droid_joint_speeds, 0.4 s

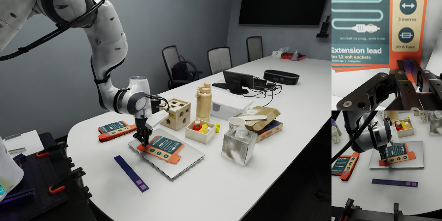R joints -13 47 11 -119 -31 166 -83, 551 28 56, 4 2 -100, -96 -28 -5, 18. Camera 123 -661 629, 57 69 -44, 77 -64 -2

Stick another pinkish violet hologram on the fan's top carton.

[0.01, 0.03, -0.01, 0.02, 0.00, 0.02, 0.01, 1.00]
